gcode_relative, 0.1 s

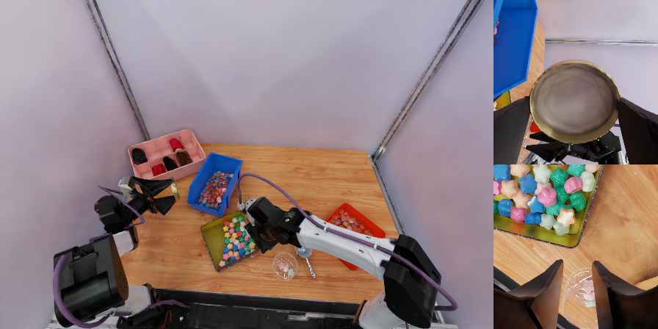R 222 -12 98, 31 32 -89, 72 -70 0, 32. L 332 301 213, 85 -53 -1, 2 2 100, 85. Camera -92 31 849, 66 3 -75, 7 -100 2

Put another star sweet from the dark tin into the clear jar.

T1 G91 G1 X11.4 Y20.7 Z-0.7 A-0.1 B-0.1 C-2.8 S31.6
T2 G91 G1 X0.0 Y0.0 Z0.0 A0.0 B0.0 C0.0 S72.0
